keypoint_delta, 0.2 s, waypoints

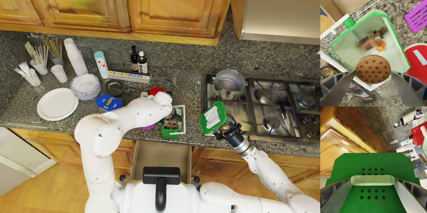R 287 844 486, -70 -33 64, -49 87 -9, 64. L 80 949 564, 25 91 34, -81 0 59, 59. Camera 1113, 1 83 55, 100 -1 0

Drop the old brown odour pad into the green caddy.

R499501499479536496519464502 L499508500532500477467500525
